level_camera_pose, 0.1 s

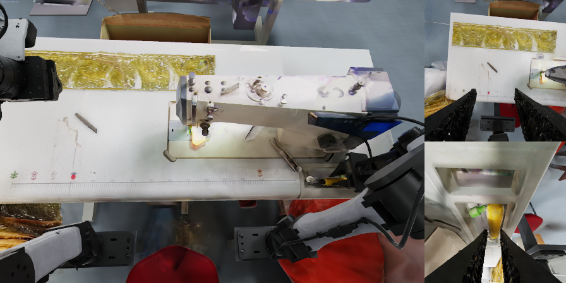R 411 708 175, -32 95 0, 4 1 -100, 24. L -282 452 275, -2 91 42, 100 -2 9, 65. Camera 723, 8 93 37, 100 -9 0
R603677294468595500504501400024 L429613319498591542600498509065

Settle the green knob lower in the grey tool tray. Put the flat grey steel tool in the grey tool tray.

R602671294470595503500503400023 L428620324485588545595500530045
